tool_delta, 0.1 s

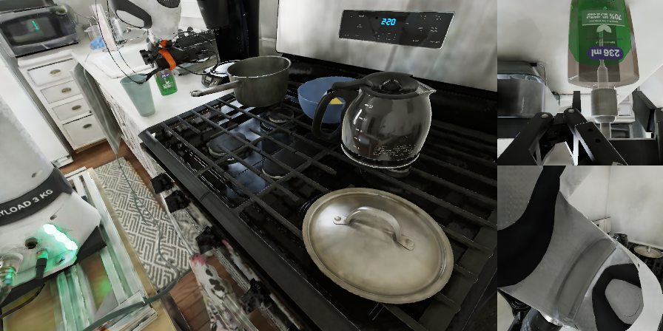R -370 244 989, -46 62 64, -81 0 -58, 55. Camera 367, -8 62 78, 99 13 0

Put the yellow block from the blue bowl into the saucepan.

R501499473500500500499
